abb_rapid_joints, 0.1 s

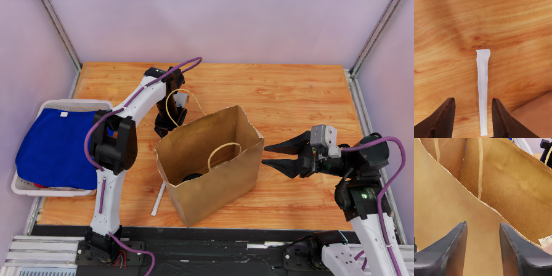R joints 8 39 43 3 -72 -4, 164 -122 344, 18 98 4, 97 -18 17, 30. L joints -20 129 113 -76 7 -5, 362 150 71, -8 -10 -99, -25 -96 12, 30. Camera -162 11 959, 51 2 -86, 2 -100 0
T_ROB_R: MoveAbsJ [8.1,39.0,42.9,3.0,-72.1,-3.6], vmax, fine, tool0;
T_ROB_R: g_MoveTo 29.6;
T_ROB_L: MoveAbsJ [-20.0,128.8,112.6,-76.1,6.8,-4.8], vmax, fine, tool0;
T_ROB_L: g_MoveTo 29.8;

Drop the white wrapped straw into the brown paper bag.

T_ROB_R: g_MoveTo 30.5;
T_ROB_L: MoveAbsJ [-20.3,130.7,115.6,-79.4,8.5,-5.0], vmax, fine, tool0;
T_ROB_L: g_MoveTo 30.5;
